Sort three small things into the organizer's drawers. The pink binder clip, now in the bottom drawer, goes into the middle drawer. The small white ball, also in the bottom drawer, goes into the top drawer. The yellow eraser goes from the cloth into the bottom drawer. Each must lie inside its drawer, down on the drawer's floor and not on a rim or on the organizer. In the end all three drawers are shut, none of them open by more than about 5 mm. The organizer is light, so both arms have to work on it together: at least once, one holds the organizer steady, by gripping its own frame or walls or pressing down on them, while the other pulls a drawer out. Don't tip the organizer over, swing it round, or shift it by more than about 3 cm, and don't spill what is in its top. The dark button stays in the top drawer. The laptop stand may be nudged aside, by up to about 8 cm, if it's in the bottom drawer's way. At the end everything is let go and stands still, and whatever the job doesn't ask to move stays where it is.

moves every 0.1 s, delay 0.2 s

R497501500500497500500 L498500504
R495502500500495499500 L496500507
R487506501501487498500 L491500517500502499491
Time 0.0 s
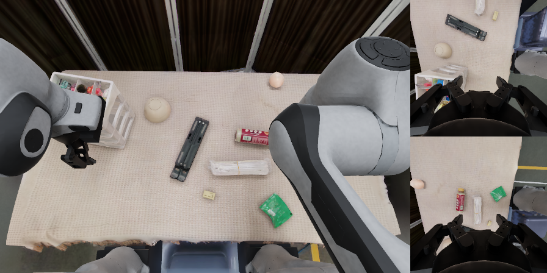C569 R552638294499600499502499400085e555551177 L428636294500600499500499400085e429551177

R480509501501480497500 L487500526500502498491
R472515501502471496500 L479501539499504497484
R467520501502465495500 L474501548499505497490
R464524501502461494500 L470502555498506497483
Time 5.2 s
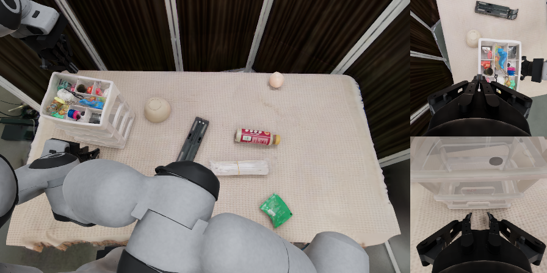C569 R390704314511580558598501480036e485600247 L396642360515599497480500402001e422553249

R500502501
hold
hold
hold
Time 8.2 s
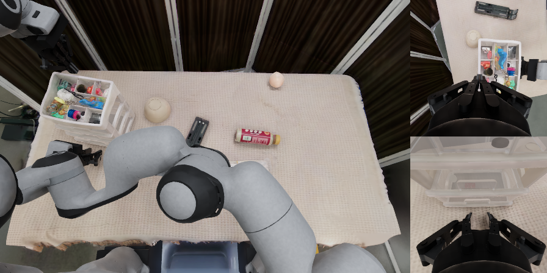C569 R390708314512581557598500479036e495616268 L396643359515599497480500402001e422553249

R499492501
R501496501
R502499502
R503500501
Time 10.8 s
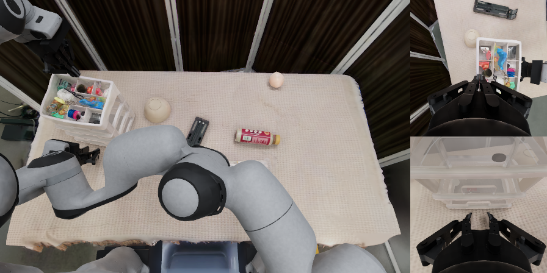C569 R389705314512580559598500480036e495616268 L396647358515599496481498402001e422553250

L501520502
L501520499
L501521498
L501524496
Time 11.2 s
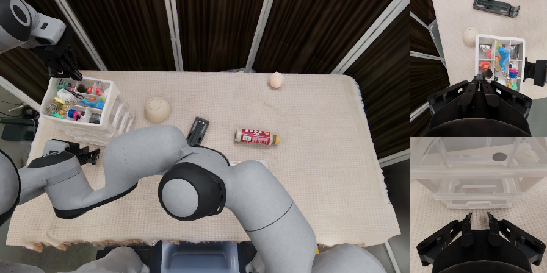C569 R389705314512580559598500480036e495616268 L396650358514599496481499402001e422553250

L502527494
L502530492
L502530492
L502530492
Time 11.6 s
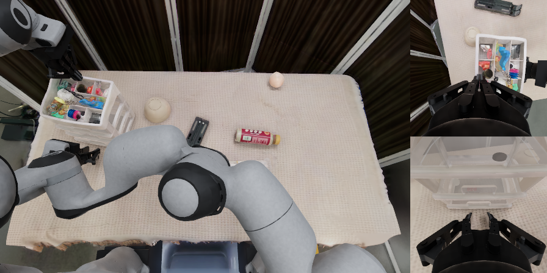C569 R389705314512580559598500480036e495616268 L396650358514599499482501402001e422553249

L502530492
L502530492497501499499
L502530492497501499499
L502530492497501499499
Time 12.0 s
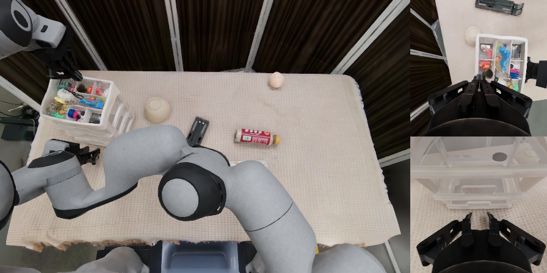C569 R389705314512580559598500480037e495616268 L396650358514599500482502402001e422552248

L502530492497501499499
L502530492497501499499
L502530492497501499499
L502530492497501499499
L502530492497501499499
L502530492497501499499
R499502502 L502531492497501499499
R498504505500499500500 L502531492497501499499
R498505510500499500494 L502531492497501499499
R499505515500499500494 L502531492497501499499
R499503517 L502531492497501499499
R499503517 L502531492497501499499
R500502515 L502531492497501499499
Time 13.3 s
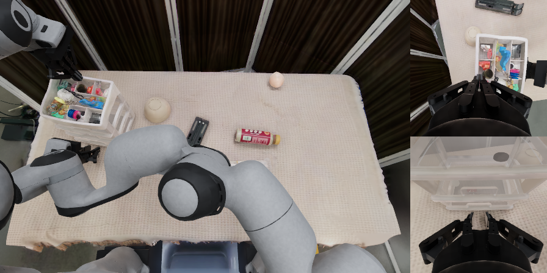C569 R390706317511580559598501480030e496616269 L396650358514599500482502402001e422552248

R500503513 L502531492497501499499
R501503510 L502531492497501499499
R501503509 L502531492497501499499
R500503506 L502531492497501499499
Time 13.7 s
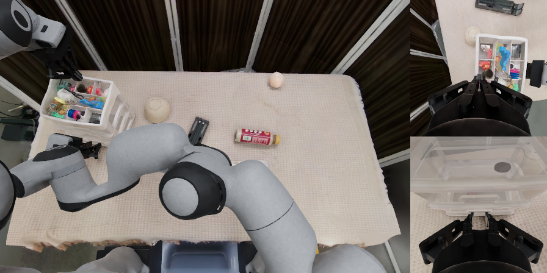C569 R390705320511580559598501480030e496616269 L396650358514599500482502402001e422552248

R500503505 L502531492497501499499
R500503504 L502531492497501499499
R500503504 L502531492497501499499
R500503504 L502531492497501499499
R500503504 L502531492497501499499
R499503504 L502531492497501499499
